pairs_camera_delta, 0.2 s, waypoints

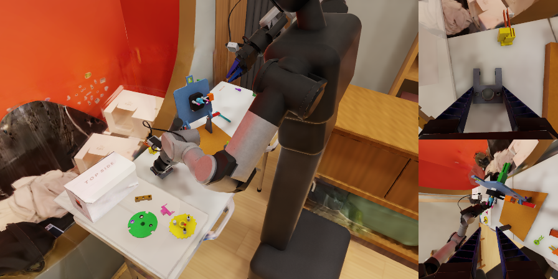R 81 -253 1212, -71 70 -3, 27 32 91, 35. L -194 125 1227, -37 40 84, 68 -50 54, 64. Camera 942, 0 -73 -68

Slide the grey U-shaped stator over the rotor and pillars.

R: position x=+0 y=+0 z=+0 rotation rx=+0.0 ry=+0.0 rz=+0.2 grip=+1 | L: position x=+14 y=-45 z=-39 rotation rx=+9.8 ry=-1.0 rz=+5.9 grip=-41
